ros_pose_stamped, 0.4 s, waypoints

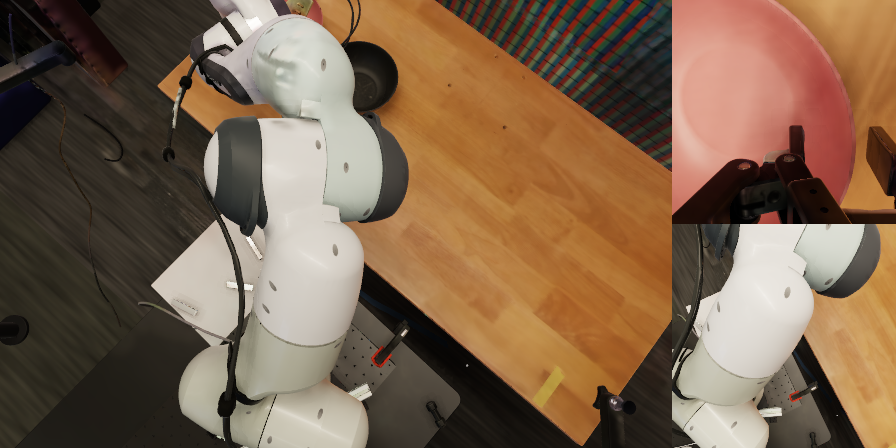R 453 549 51, 19 7 -98, -92 -34 -21, 37. Camera 139 22 1006, 14 14 -98, 71 -71 0
pose: {position: {x: 0.4534, y: 0.5487, z: 0.0515}, orientation: {x: -0.816, y: 0.569, z: -0.059, w: 0.085}}
gripper: {position: 0.0366}

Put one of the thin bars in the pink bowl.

pose: {position: {x: 0.4390, y: 0.5367, z: 0.0928}, orientation: {x: -0.812, y: 0.575, z: -0.057, w: 0.085}}
gripper: {position: 0.0362}
